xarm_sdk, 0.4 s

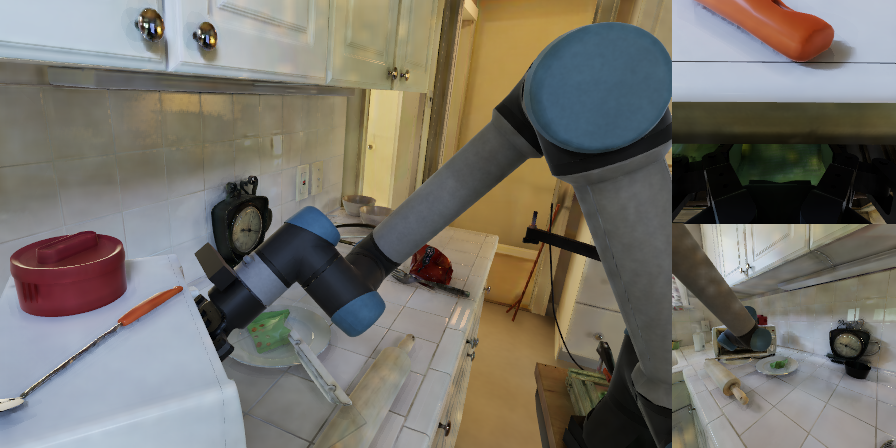R 720 24 96, 69 37 -62, 47 -88 -1, 67. Camera 511 505 469, -3 -95 -31, -100 1 6
arm.set_servo_cartesian([719.9, 24.1, 96.0, -179.5, -52.0, 27.6])
arm.set_gripper_position(669)

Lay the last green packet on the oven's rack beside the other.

arm.set_servo_cartesian([721.0, 24.7, 95.3, -179.7, -52.2, 27.8])
arm.set_gripper_position(847)
